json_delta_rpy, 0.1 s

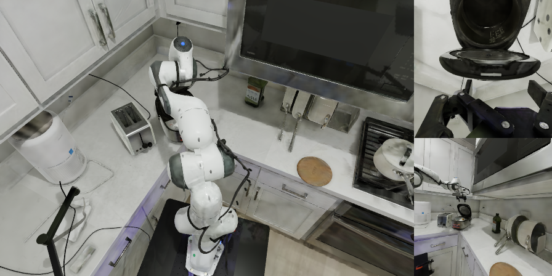R 591 320 403, 45 33 -83, -60 80 0, 87. Camera -358 -96 1194, 60 16 -78, 25 -97 0

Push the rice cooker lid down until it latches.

{"arm": {"position": {"x": 11.3, "y": 7.9, "z": -3.5}, "rotation": {"roll": -0.5, "pitch": 0.3, "yaw": -0.1}}}
